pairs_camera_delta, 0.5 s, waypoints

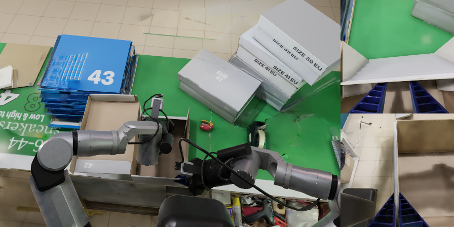R 22 235 937, -75 29 59, 6 -86 50, 7. L -40 27 1055, 9 -25 96, 99 12 -6, 38. Camera 1030, 2 -50 -87

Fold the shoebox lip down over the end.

R: position x=+0 y=+0 z=+0 grip=-7 | L: position x=+6 y=-55 z=+15 rotation rx=+0.3 ry=-2.2 rz=-3.2 grip=+65
